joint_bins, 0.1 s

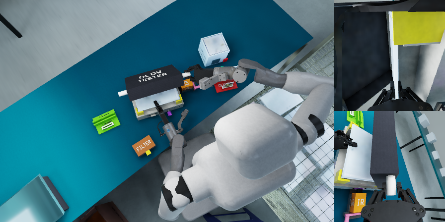R joints 37 61 -60 -115 6 11 17, 444 -57 267, 54 71 -45, 70 -9 71, 23. L joints 14 10 35 -82 70 35 31, 427 124 112, 100 4 1, 1 0 -100, 5. Camera 64 237 1263, 24 -12 -96, -43 -90 1

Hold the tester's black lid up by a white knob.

128 128 128 128 128 128 128 80 128 128 128 129 128 128 128 0
